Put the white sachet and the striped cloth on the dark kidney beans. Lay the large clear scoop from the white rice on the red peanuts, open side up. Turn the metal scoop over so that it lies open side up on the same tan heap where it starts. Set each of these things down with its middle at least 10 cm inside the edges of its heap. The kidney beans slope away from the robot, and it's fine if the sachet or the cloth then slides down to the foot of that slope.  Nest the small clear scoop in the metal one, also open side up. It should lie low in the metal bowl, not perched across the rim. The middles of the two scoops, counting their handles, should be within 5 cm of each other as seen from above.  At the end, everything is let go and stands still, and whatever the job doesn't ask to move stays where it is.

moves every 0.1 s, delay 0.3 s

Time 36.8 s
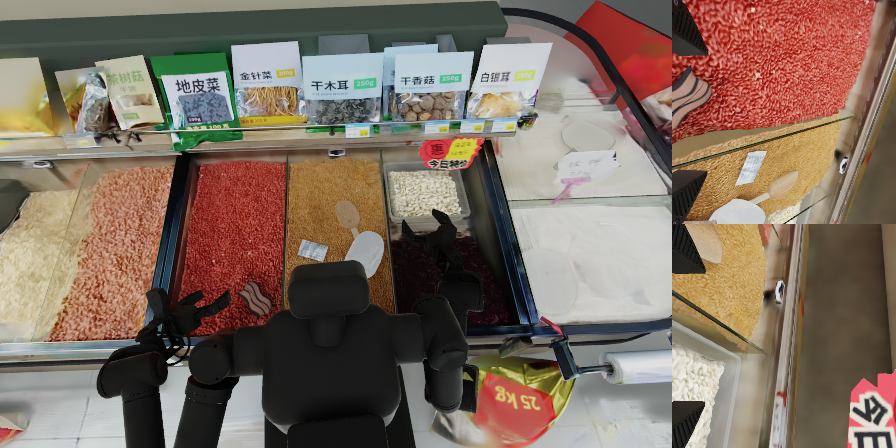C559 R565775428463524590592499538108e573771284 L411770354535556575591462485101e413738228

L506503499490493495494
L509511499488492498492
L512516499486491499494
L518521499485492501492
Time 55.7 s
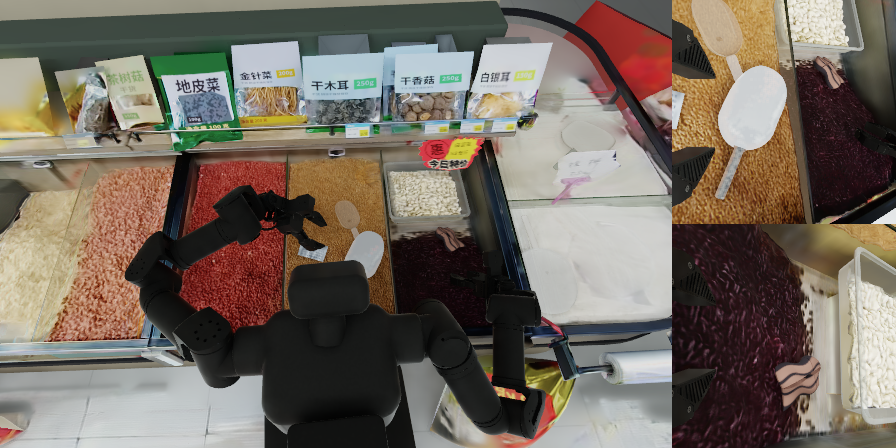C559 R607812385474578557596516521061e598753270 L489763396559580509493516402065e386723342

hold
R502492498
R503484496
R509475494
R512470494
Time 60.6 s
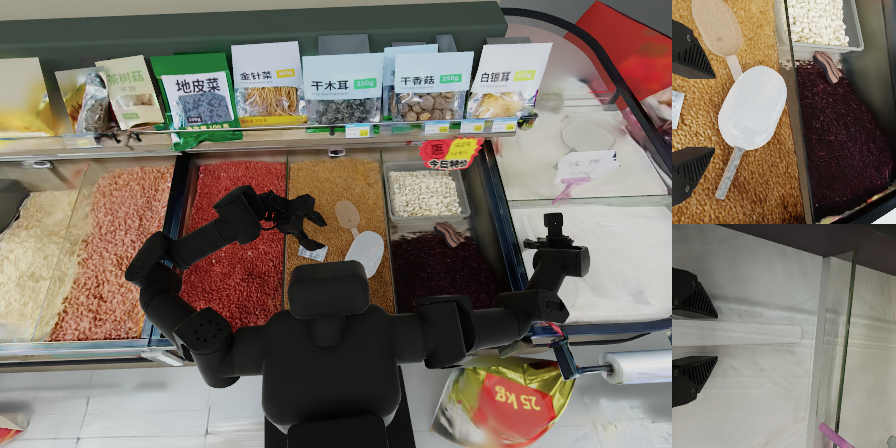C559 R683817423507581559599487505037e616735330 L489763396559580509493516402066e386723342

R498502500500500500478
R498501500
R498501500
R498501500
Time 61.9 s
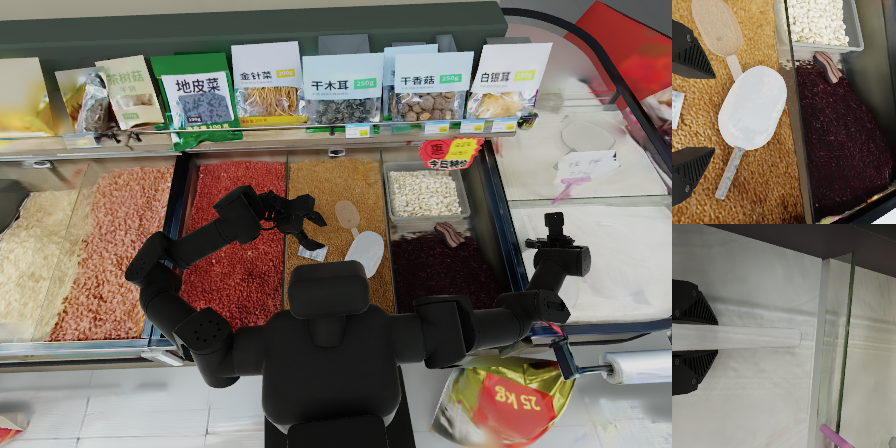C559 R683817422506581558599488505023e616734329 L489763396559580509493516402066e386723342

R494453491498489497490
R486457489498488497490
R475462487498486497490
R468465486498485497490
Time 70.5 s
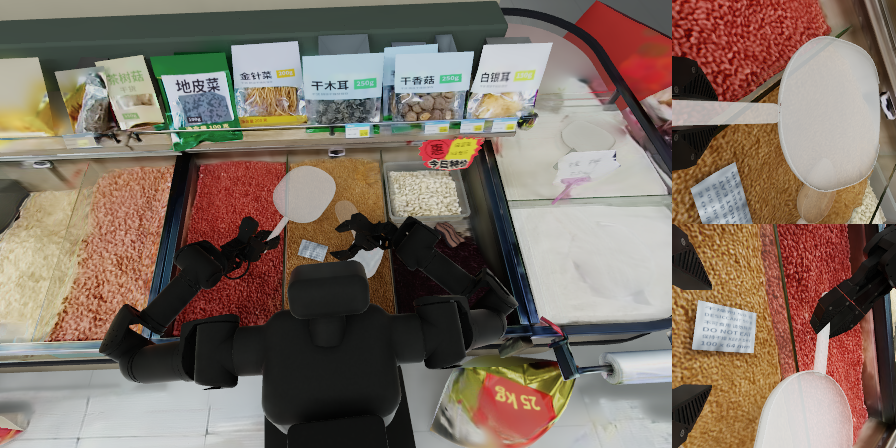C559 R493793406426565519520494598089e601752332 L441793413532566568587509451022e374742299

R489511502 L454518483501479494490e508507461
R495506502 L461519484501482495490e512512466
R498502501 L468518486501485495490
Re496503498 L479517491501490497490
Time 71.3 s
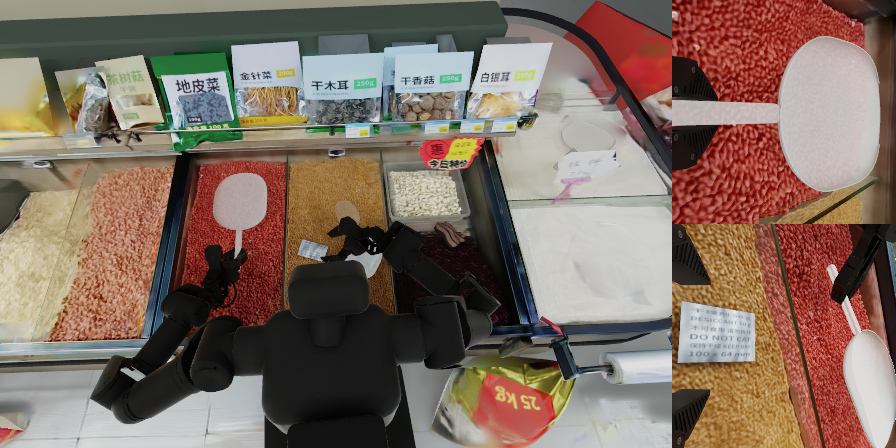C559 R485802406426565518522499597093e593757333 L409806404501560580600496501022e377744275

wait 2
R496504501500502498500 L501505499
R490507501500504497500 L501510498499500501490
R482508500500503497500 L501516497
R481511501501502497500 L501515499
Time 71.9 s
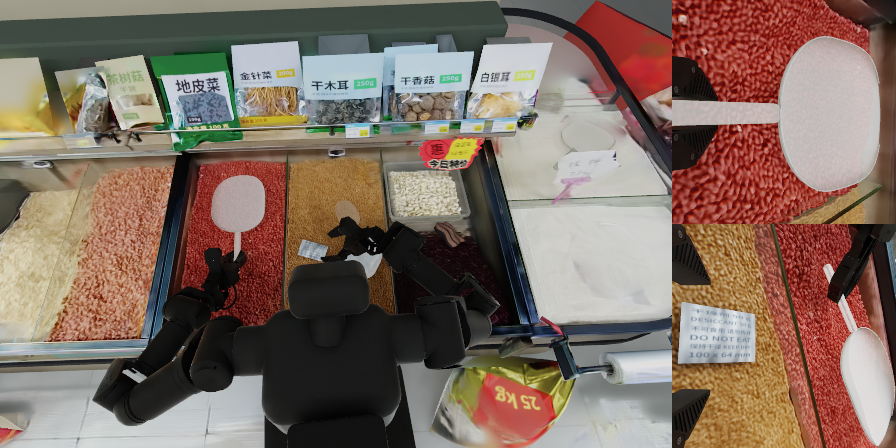C559 R486803406427566518523499597093e592758333 L408808404500560580600496503022e378745274

R483511502 L501514499
R485511501 L500512499499500501490
R489508503 L500509500500500501525
R491506503500501500500 L500508500500500500525
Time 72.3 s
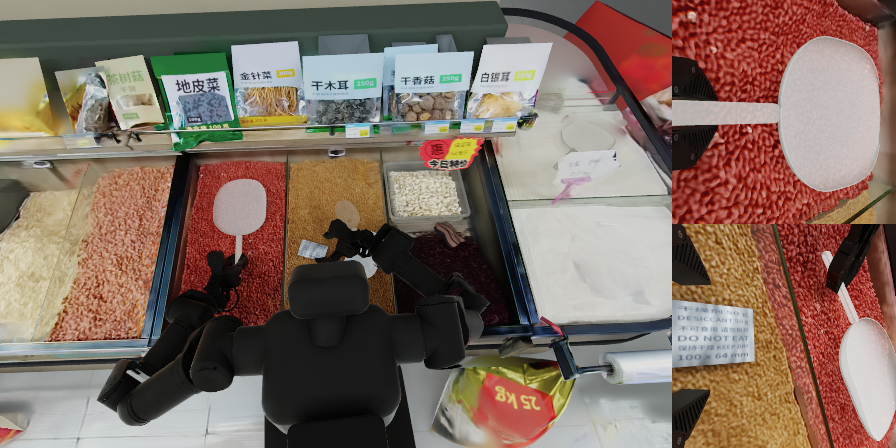C559 R480807407431569522528498596093e586761334 L409813403499561579600497503022e379747274

R494503502500501500460 L501506499499500500522
R497501500500500500460 L501503499499500500510
R499500501500500500460 L501501499
R499500501500500500460 L501501498
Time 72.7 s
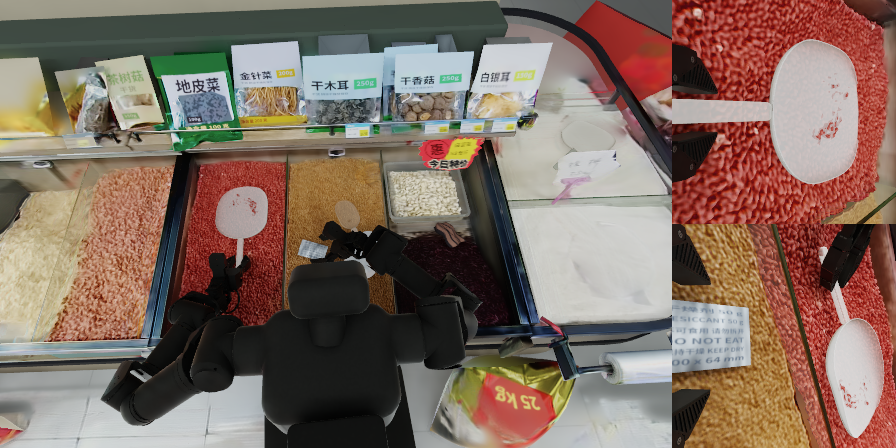C559 R477810408431569522528498596093e583762335 L409816403499561579600498503037e380749274

R499500501500500500460 L501501498
R499500500500500500460 L501502499
R500500500500500500460
hold
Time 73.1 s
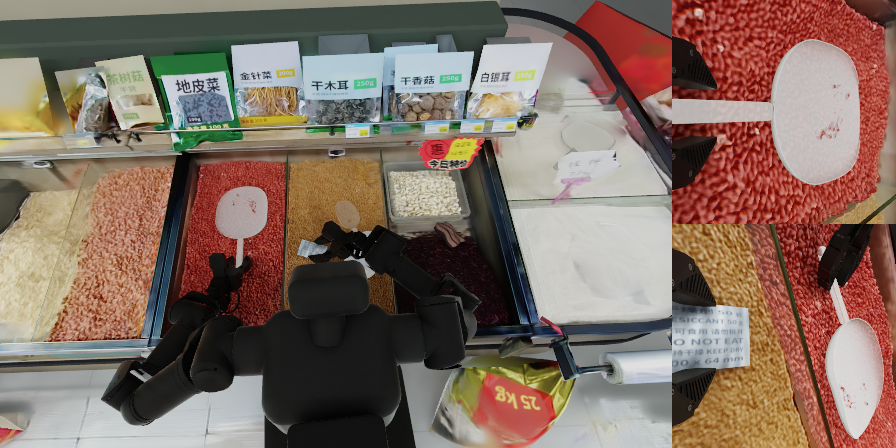C559 R476810408431569522528498596059e582762335 L409817403499561579600498503046e380749274

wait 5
R501492500 L501493496
R503483500 L502487491
R512472500501502502490 L507479487
R521466501501504503490 L512475485500502500500
R537470499500506504490 L527473485499504499500
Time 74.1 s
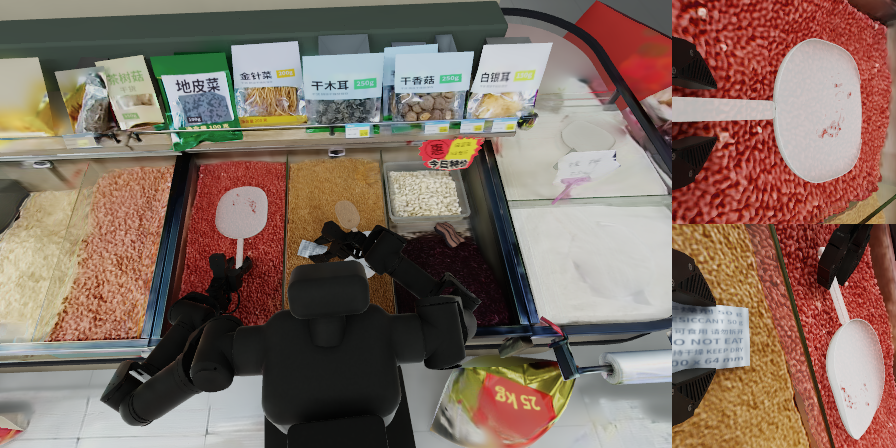C559 R476809407431569522528498596059e583762335 L409816401499562579600498503046e380748273

R547472498500508505490 L537473487499504499500
R561480497499511504490 L552475489499506497500
R566483494499512504490 L560478491498508497500
R570490493498512502490 L566483493497510497500e510522515
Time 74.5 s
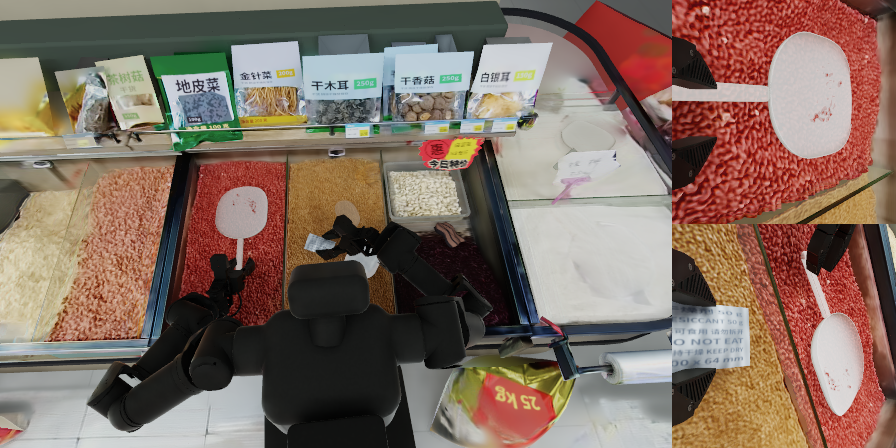C559 R486797407429566526534499594059e590760330 L416806396502563578600497500046e377743271

R571495491497512501490 L568485494497510496500e516529518
R572499490496513499490 L568487492497510495500
R572502488494513497490e514489455 L567488490497512496500
R571506486493513495490e509490461 L566491485496513496500
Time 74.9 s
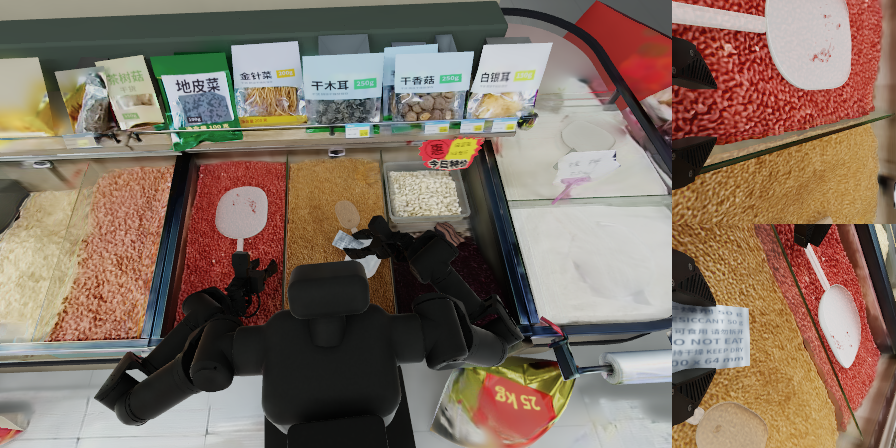C559 R512791404431563536549504587059e603756313 L440800391512566574599493490046e379747275

R570508487493514494490 L565492482495513495500
R569512484491513493490 L564495478494514495500
R568515484490513492490 L561497477494514496500e530525522
R563519485491512491490 L556502479495513496500e532523519
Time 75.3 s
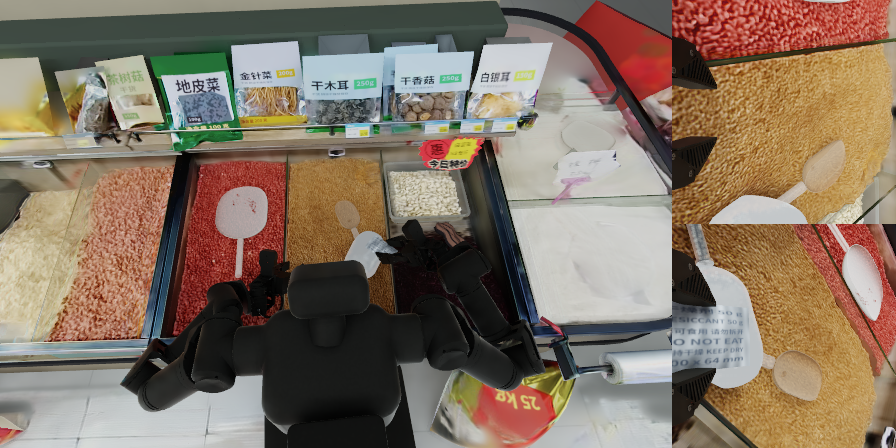C559 R541792399442570542564508576059e609752297 L467797385528570565595486474046e387758284

R558522485491511491490 L553504482495512496500
R545525487492508492490 L543510488495509498500
R535526491494506493490 L535513494497507498500
R520524494496504496490 L523514499498504499500
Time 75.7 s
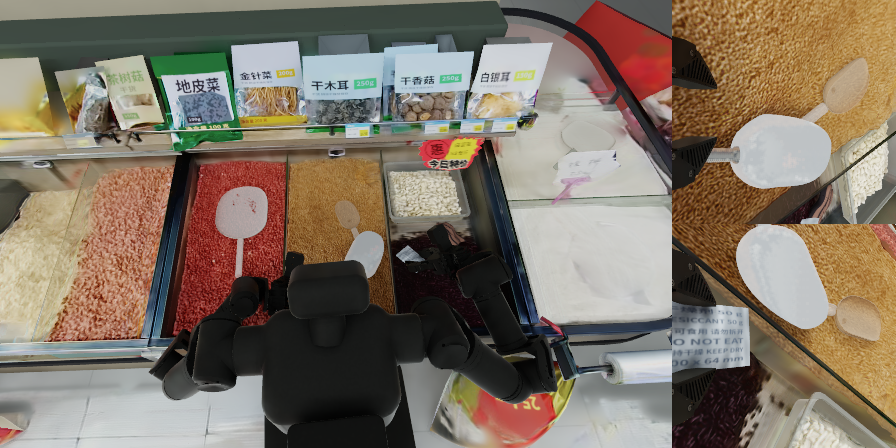C559 R567800393458581540577509563059e612747289 L491797375544573552588477458046e398767293

R509521497498502499490 L515513502
R502511499 L507507503
R501504499 L502502501
hold
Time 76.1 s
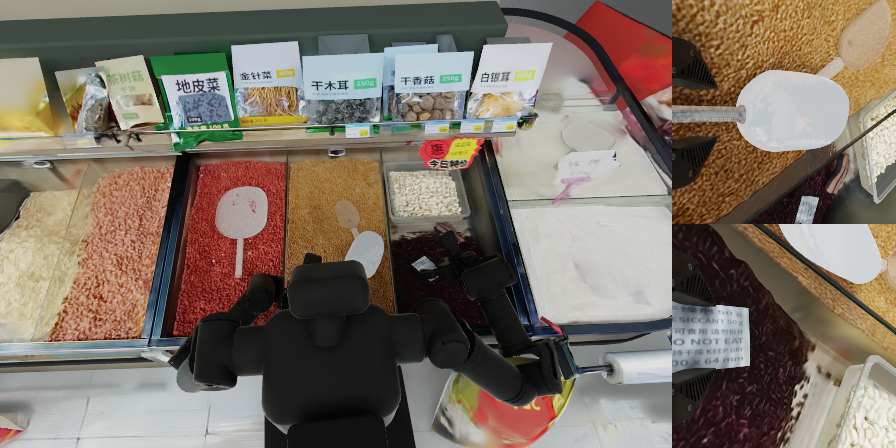C559 R579809390467587537583508555059e613745287 L504802373550574545583473451046e405771298

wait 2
R500506501 L504504505499500500500
R500513501 L507509508498501500500
R500518498 L510513509497501500500
R500517498 L509515510
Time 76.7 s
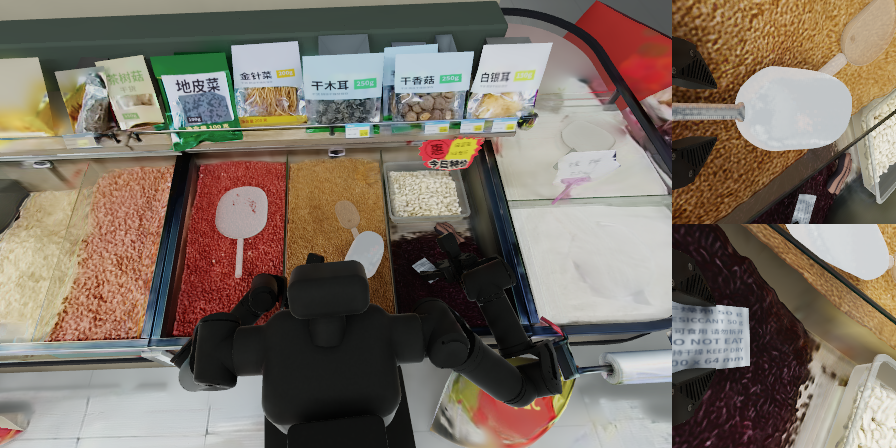C559 R580811389467587537583508555059e613745287 L505803373550574544583473451046e407771298

R500514499 L509514508
R499512499 L509513506499500500500
R499506500500500500527 L508510505
R499501500500500500527 L506508504
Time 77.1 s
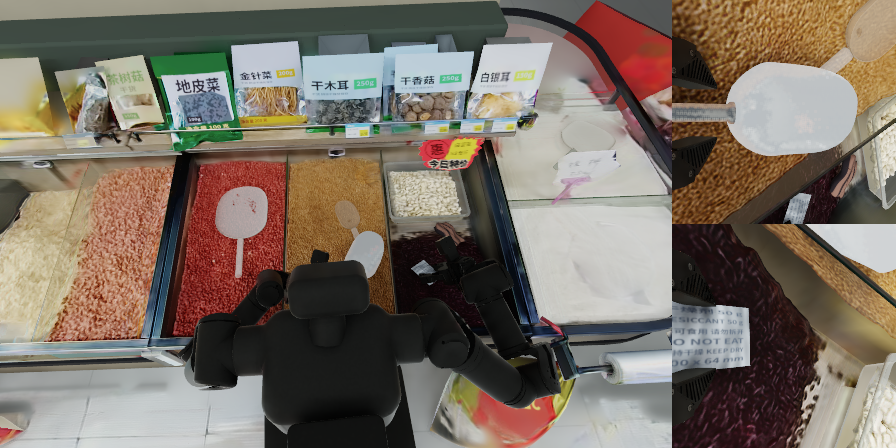C559 R580817390467587537583508555059e612746286 L508808377550576542583472451046e410772302

R500499501500500500523 L503504502499500500460
R500499501500500500510 L502501500499500500460
L500500501500500500463
L499500501500500500477
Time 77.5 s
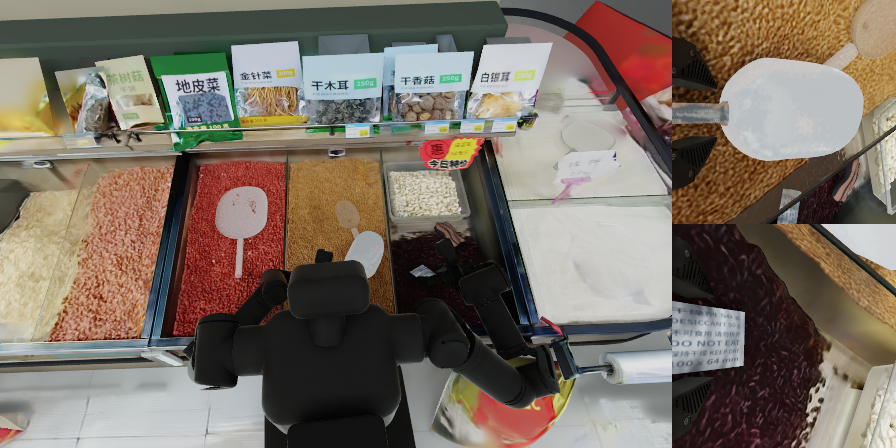C559 R580820389467587537583508555075e612746286 L511812380550576541583471452046e413773304

L499500501500500500477
L499500501500500500477
hold
hold
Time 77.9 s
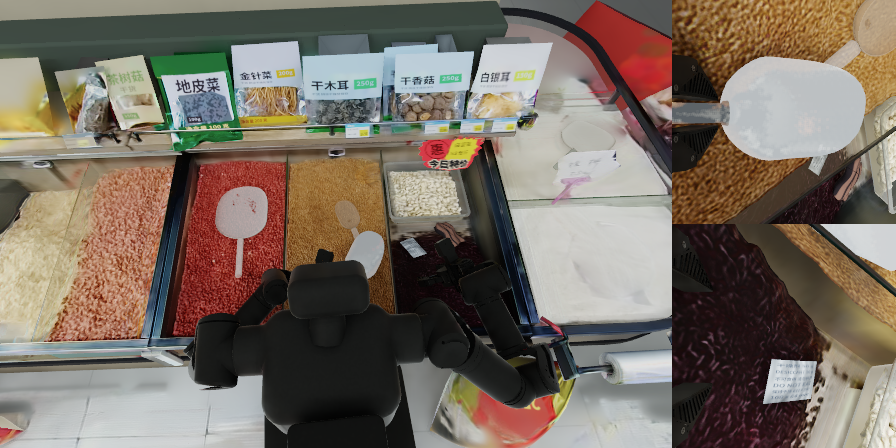C559 R580820389467587537583508555084e612746286 L512813379551576540582471452024e413773304

hold
R500492498 L499492501
R500484496500500501500 L499485501500500499490
R492476496500499505500 L499474505501499495490
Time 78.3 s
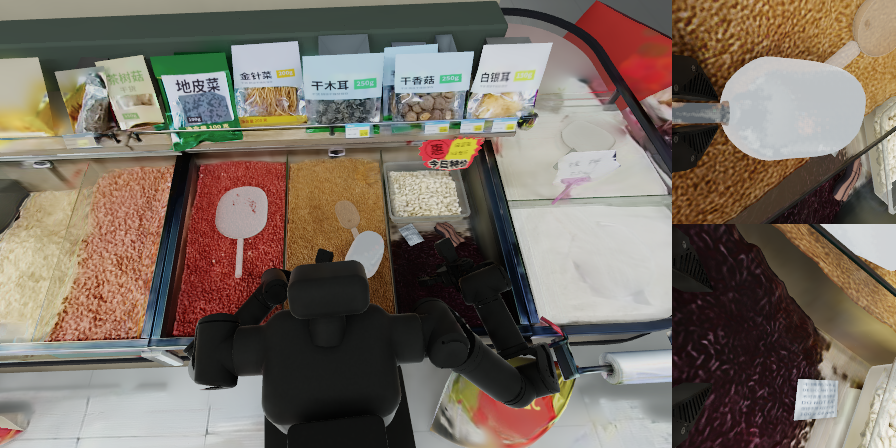C559 R580820389467587537583508555084e612746286 L512813380551576540582471452024e413773305

R485474496499499509500 L498468507501499491490
R474472498499499513500 L493467510500499487490
R465472501499499516500 L490467512499499483490
R456472503499499519500 L486469515499498480490
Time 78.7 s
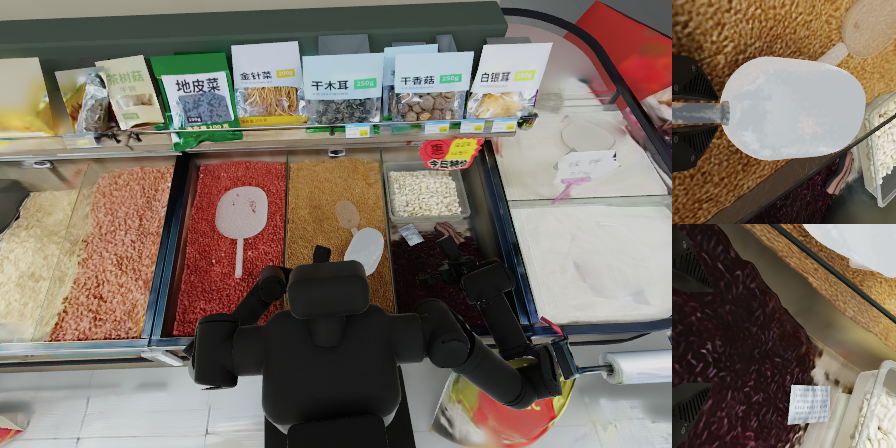C559 R577813388463586535582513556084e612746285 L511806380554574540581467452024e412773305

R450472504498500521500 L485472515499498478490
R447473504497499523492 L483475515498499477490
R445475504497499523492 L482478515498499477490e493498482
R445477504497499523485 L481479516498498476490e499501483
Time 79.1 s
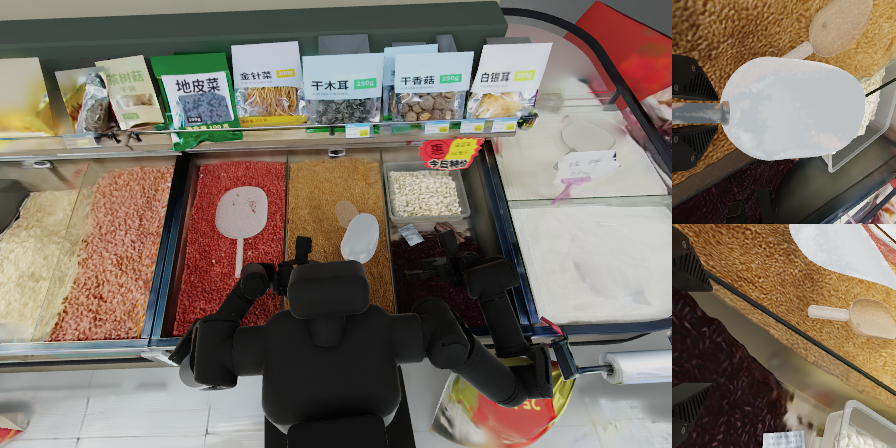C559 R561802387442575532575534556084e609750288 L507792385571558539570446453024e405770302

R444476503497499524488e479518511 L482480515498498475490
R445476502496499524484e479516510 L482481514498498474490
R446478502495499523489 L482481514498499474490
R445476500495499523485 L481481513498499474490
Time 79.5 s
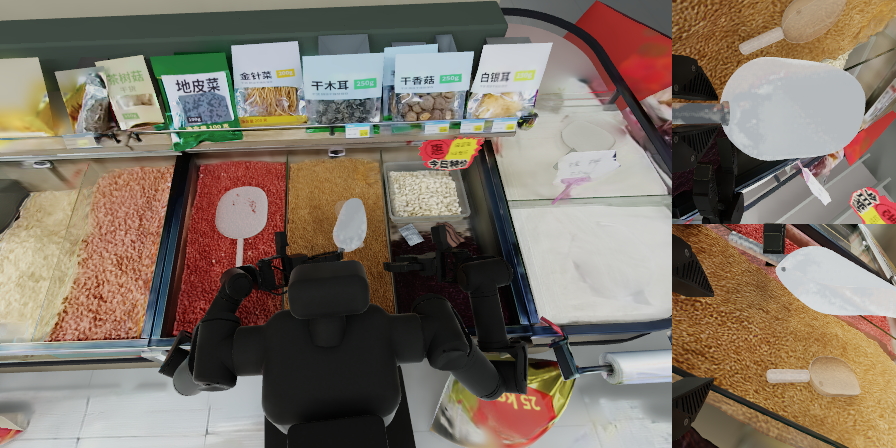C559 R539792388420553528558559555073e599760293 L501782391587530538546424454024e402769296

R444475499494499523489 L480479514498499474490
R449476498494499522489e477511504 L482481512499500476490
R452476498495498521494e485507502 L483482511499500477490
R462483496495498516500 L486484509499500481490
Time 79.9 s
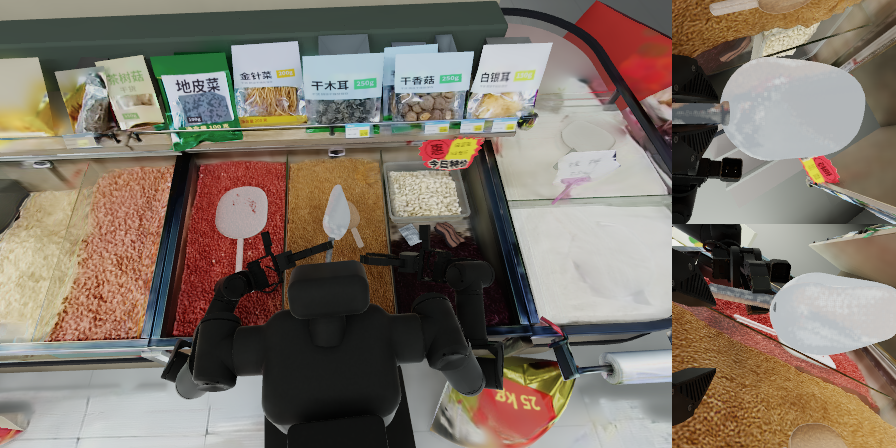C559 R517782388406526523534579551057e589767296 L493773395592496538514411456024e403770294

R467484496495499513500 L489487507500500485490
R477487498496500510500e496501500 L493489504500500489490
R483490497497499507500e506498500 L496492503499500491490e510504502
R492500497498499502500 L498495501500500495490
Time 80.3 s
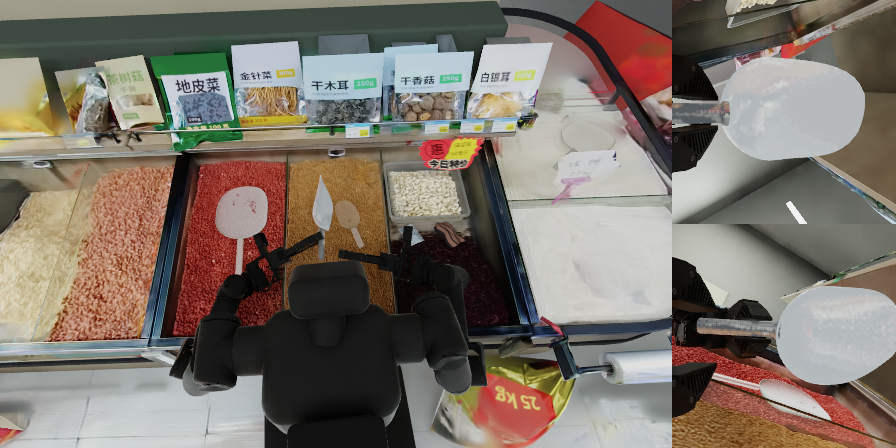C559 R500774387402504520513588546049e581771297 L487766399588472538489410458024e407772296

R497501499 L499497501
L500498500
hold
hold
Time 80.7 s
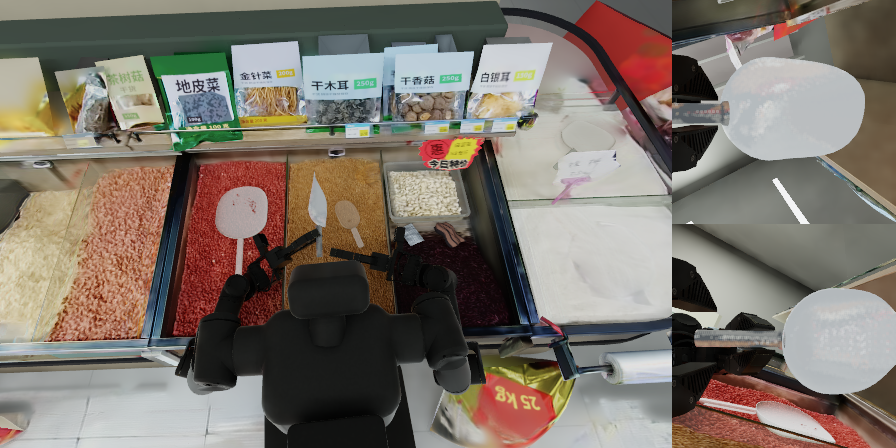C559 R493770386402494519503590542049e579771297 L485763400584461538478412458024e410773298

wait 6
R491499502
R482498504500499501500
R477495504
R477496505500499501500e500500512
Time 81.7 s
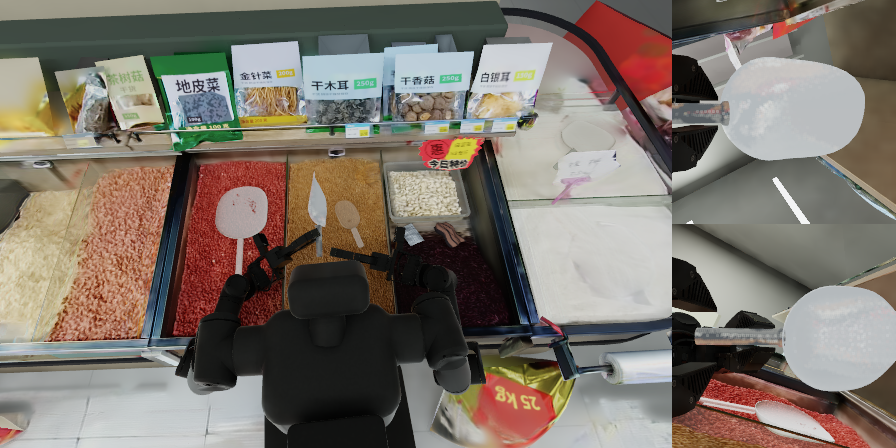C559 R493770386402494520504591542049e579771298 L485763400584461538478412458024e410773298

R481496504e505499510
R485499500
R492499500500499500460
R496498500500500500460
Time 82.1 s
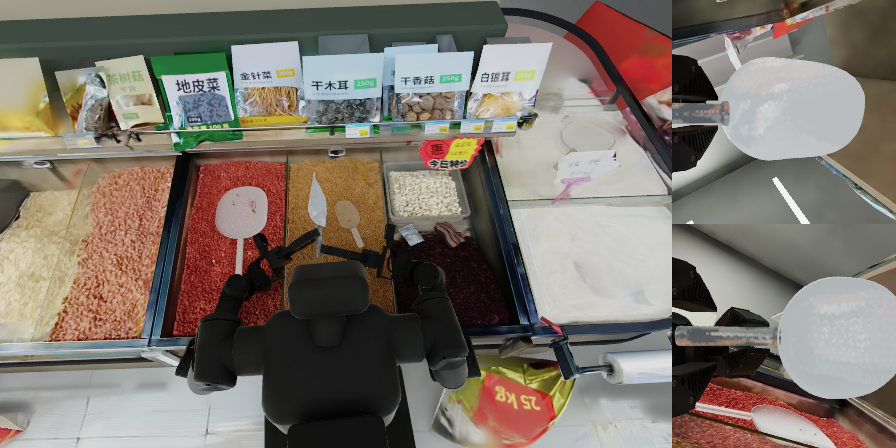C559 R486769388402493520502591542049e577772301 L485763400584461538478412458024e410773298

R499498500500500500460e510497503
R499499500500500500479e512496503
R500500499500499500479
R500500499500500500479
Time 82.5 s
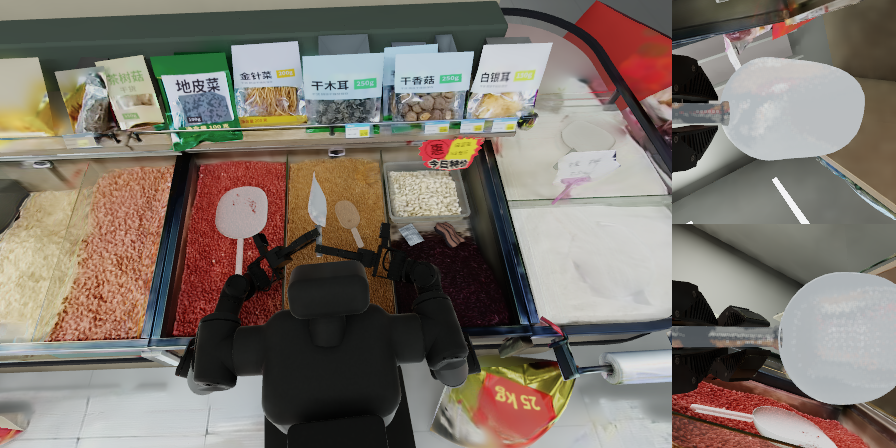C559 R482769389402494519502591542022e577772302 L485763400584461538478412457024e410773298

hold
hold
hold
hold
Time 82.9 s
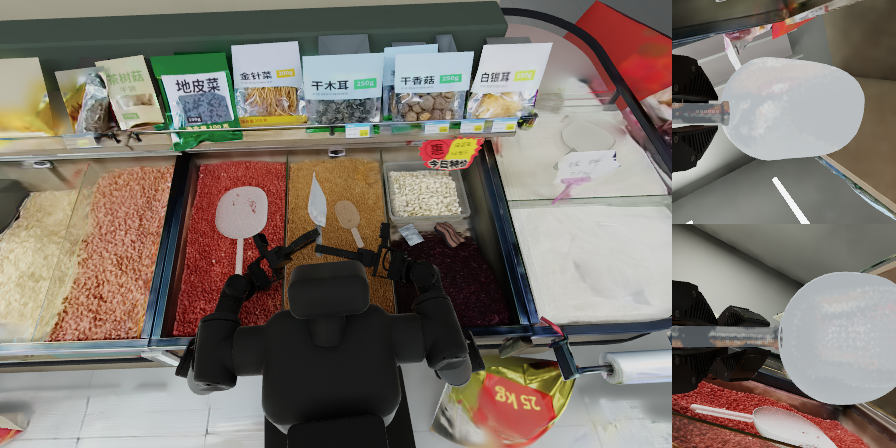C559 R482769388402494519502591542022e579771303 L485763400584461538478412457024e410773298

hold
hold
hold
L500500500500500500533
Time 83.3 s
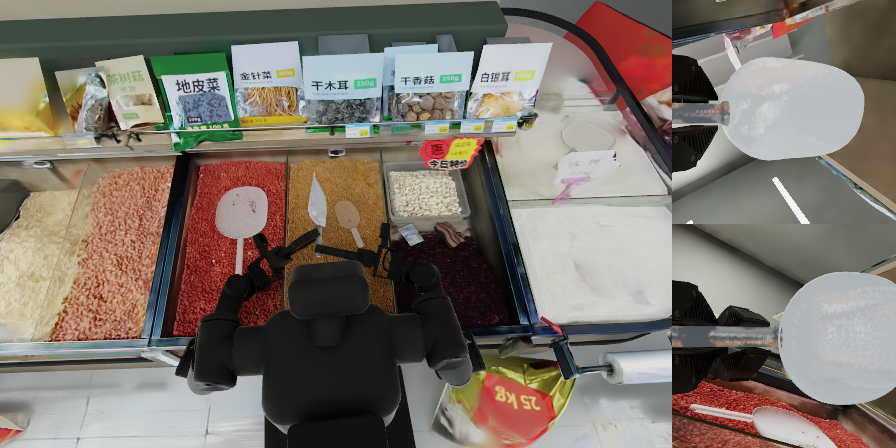C559 R482769388402494519502591542022e580771303 L485763400584461538478412458024e410773298

L500500500500500500533
L499500500500500500529
L499501501500500500513
Re507497504 L493502498
Re508497504 L487502496
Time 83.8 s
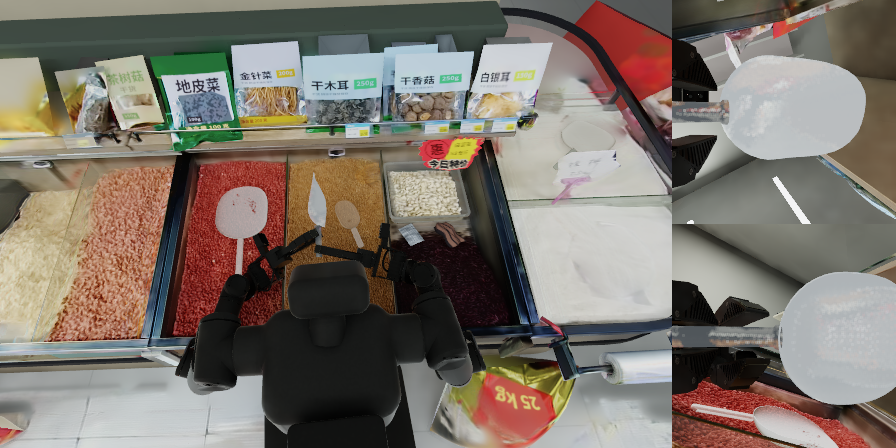C559 R482769388402494519503591542022e580771303 L485763400584461538478412458048e410773297

R501503500499498496490 L479503494
R502504501499498493490 L475504493
R506506503501498487490 L468508495499499502513
R508508502502497482490 L463510497498499503513
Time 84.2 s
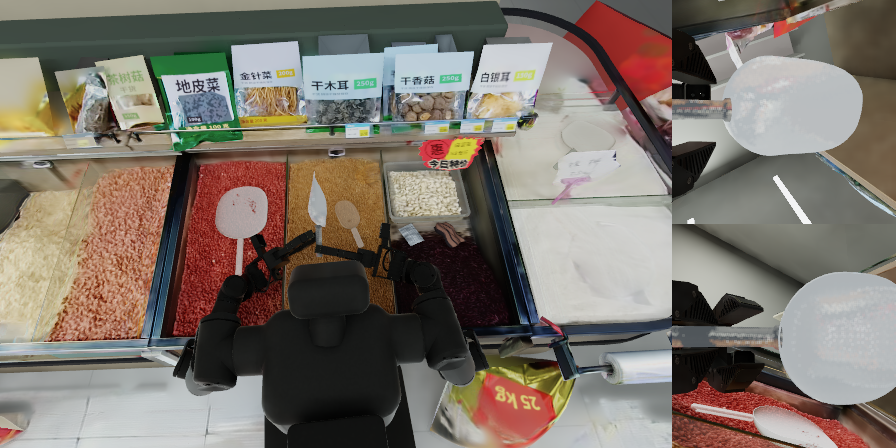C559 R482769388402495518503591542022e582770304 L482763399584460538477412458055e408772297

R511509504504496478490 L458515500497498504534
R512511505506496476490 L457519501497498504528
R513512504507495475490 L461521500497497504535
R513513502507495475490 L466520500497497504523
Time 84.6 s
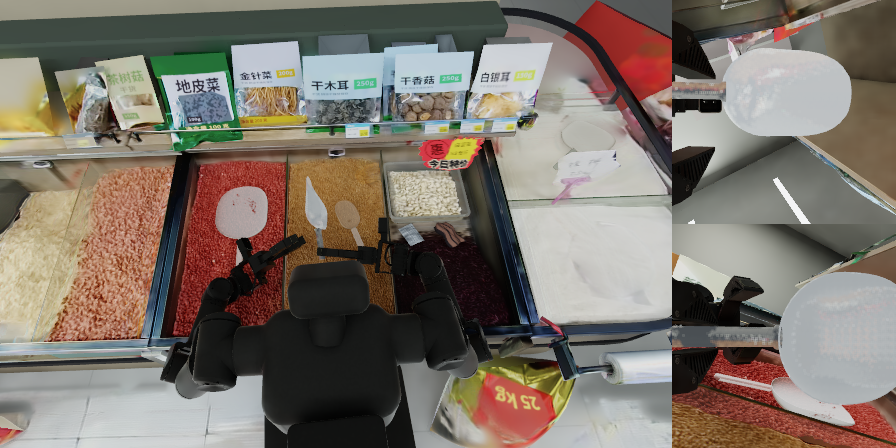C559 R484774388403517514522588542022e586768310 L469766396584463538480411459068e401769294

R514515504508495474490 L474516499497498503514
R514516503509495474490e518475535 L479514499498498503506
R515517503510495475490e518474532 L486509499e500500497
R516519502510495476490 L491506500e502501498
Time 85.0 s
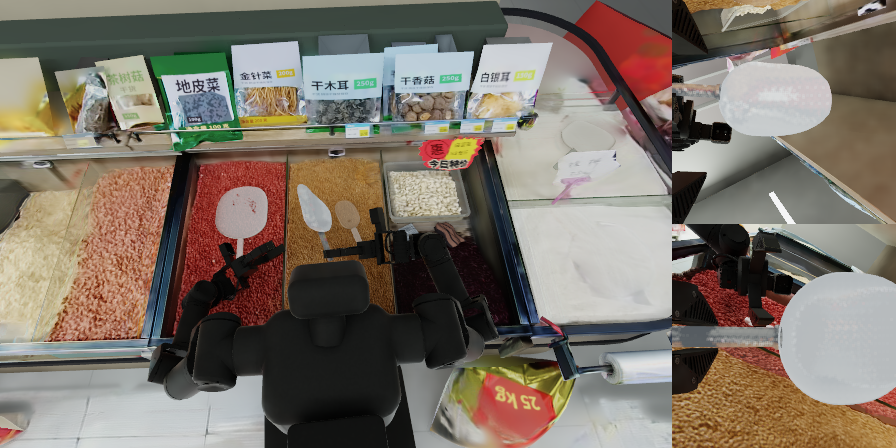C559 R490781389415551512549571551022e591763323 L455773396585468542485409462105e395765293

R514520502510495478490 L495501501
R513520502510495479490 L497501501
R513521501509496481490e504485518 L498501501
R512521500508496484490e504486515 L498501501
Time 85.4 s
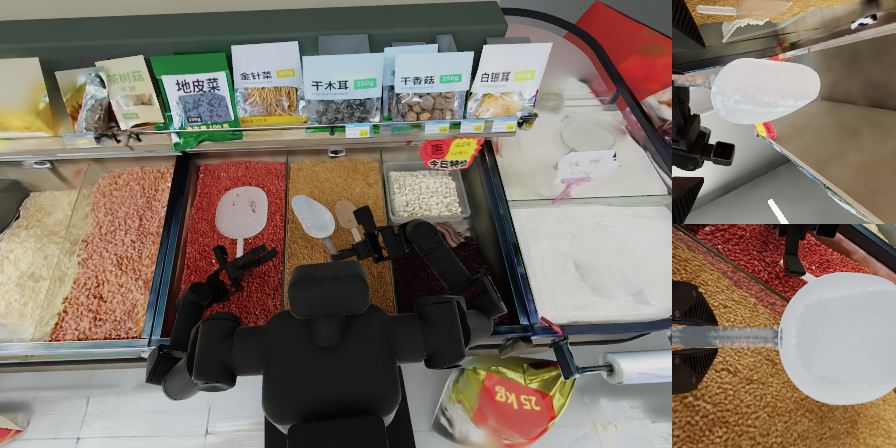C559 R497790391437576516566542562022e595755335 L451776396585470543487408462108e394765293

R514525502508497485490
R511526501507497487490
R507525499505498490490
R506524499504499492490e502496503
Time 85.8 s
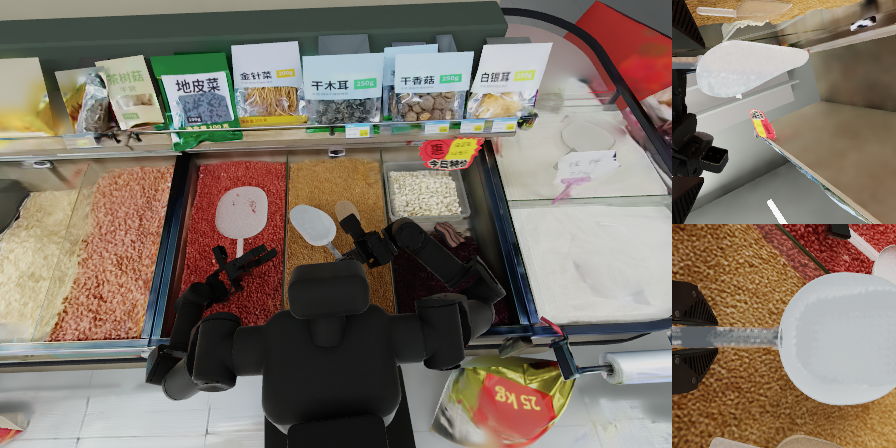C559 R501797391455586523570518570022e595751341 L450776396585471544487408463108e394765293

R505522499502499495490e506494503
R506519500501499497490
R504514501
R504513500
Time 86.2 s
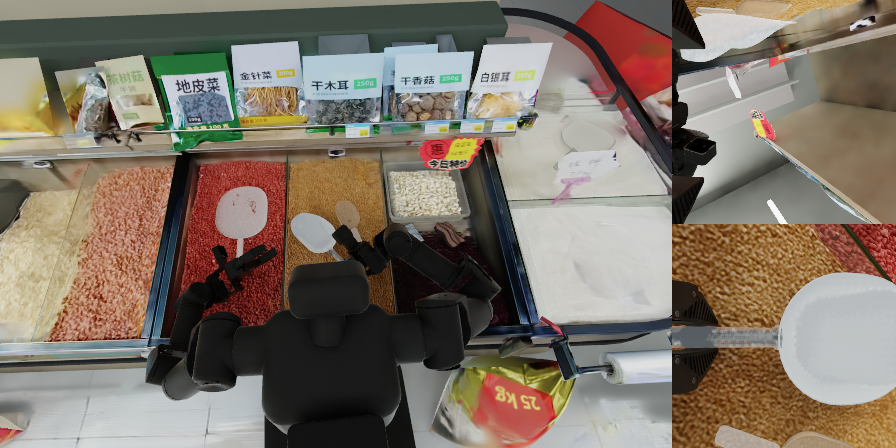C559 R504808392468590529568500573022e593752342 L450776396585471544487408463108e394765293

R503508499500501499525
R503503499500501499525
R502501499499501500522e505493504
R502501499499501500509e506492505
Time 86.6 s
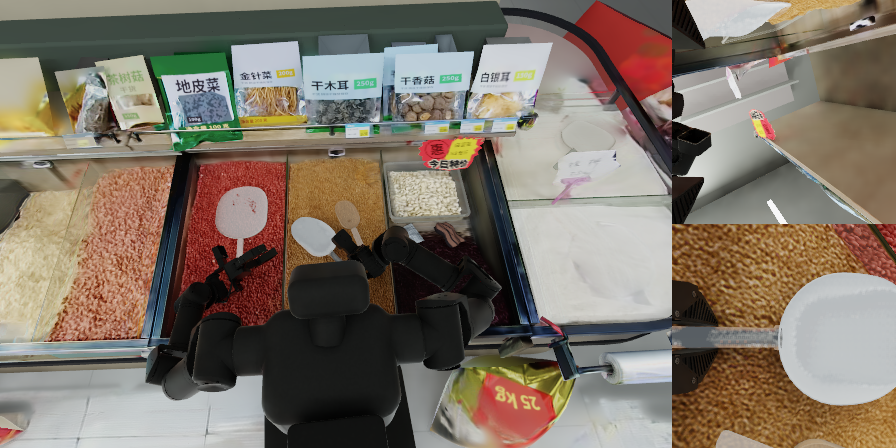C559 R505813392469590530567499574022e593751341 L450776396585471544488408462108e394765293

R504502500
R503502500
R503502499
R502502500
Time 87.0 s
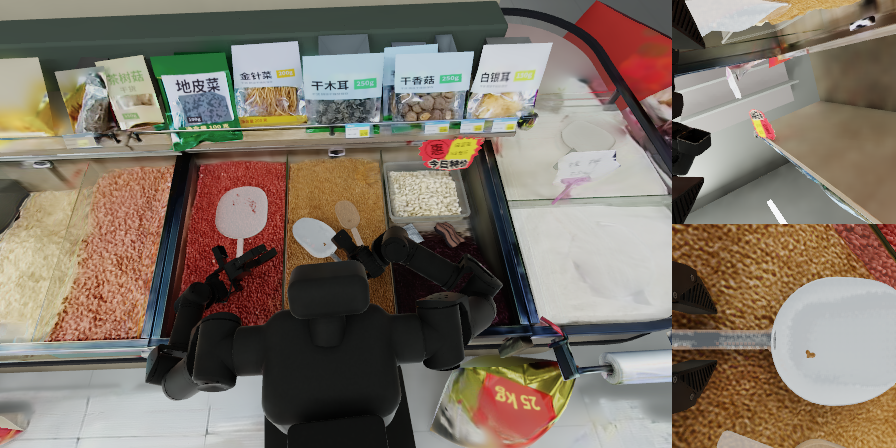C559 R505813392469590530568499573044e594750342 L450776396585471544488408462108e394765293

hold
hold
hold
hold
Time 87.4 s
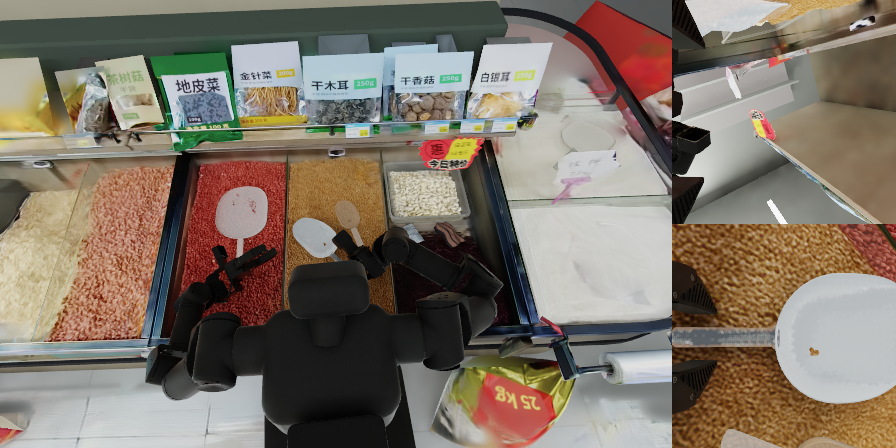C559 R506813392470591530568498573045e595750342 L450776396585471544488408462108e394765293

hold
R502492498
R504484497
R509474504503503501500
R512469510505506502500
R514481527508511504500
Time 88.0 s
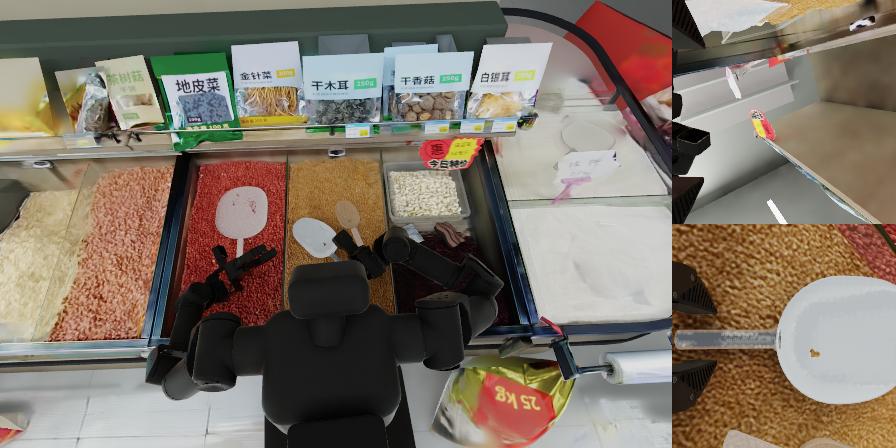C559 R506812391470591529568499573045e596749342 L450776396585471544488408462108e394765293

R514496541510515506500
R518503544510518508500
R519502542511518509500
R519501536510515508500
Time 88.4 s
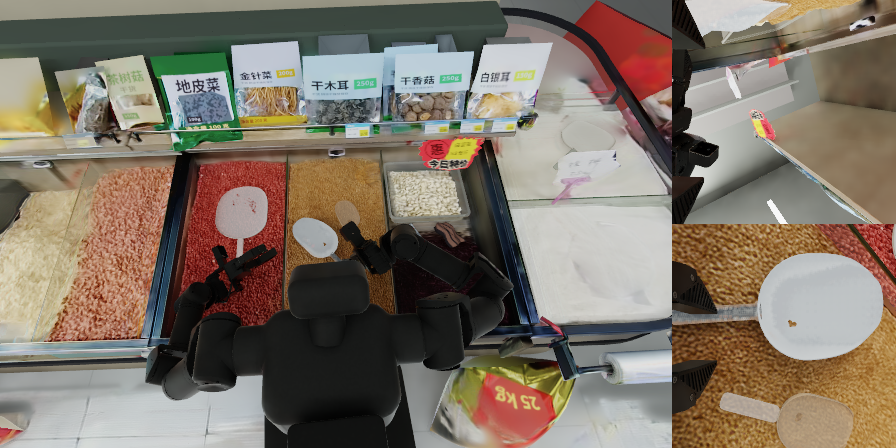C559 R511803399470586541577496564045e600747340 L450776396585471544488408462108e394765293

R516500529507511507500
R509504522504507504500
R503509517502503502500
R498507508
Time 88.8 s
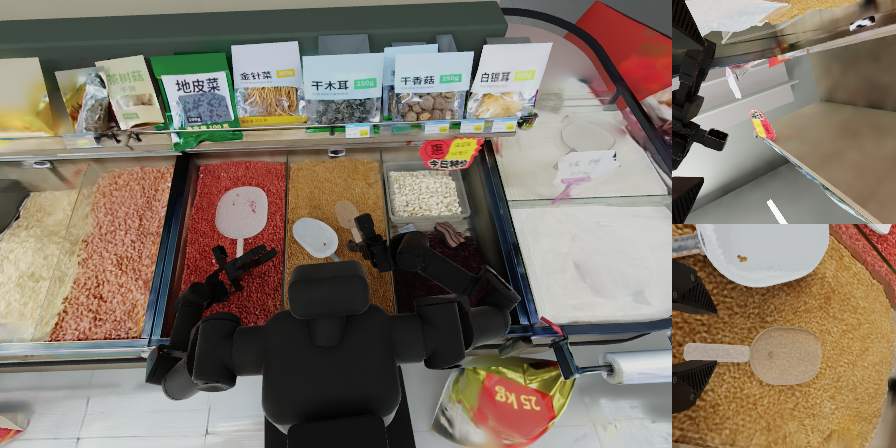C559 R516802415471576558589498546045e603749333 L450776396585471544488408462108e394765293

R500503502
hold
hold
R496505506
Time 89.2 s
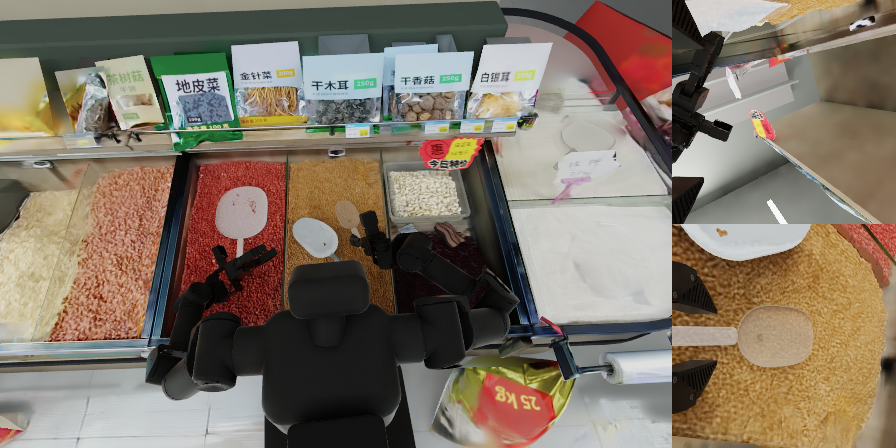C559 R519804422472572563591500541045e603750332 L450776396585471544488408462108e394765293

R494510511499500500500
R493514513
R493514515499499500500
R493514513
R495512512
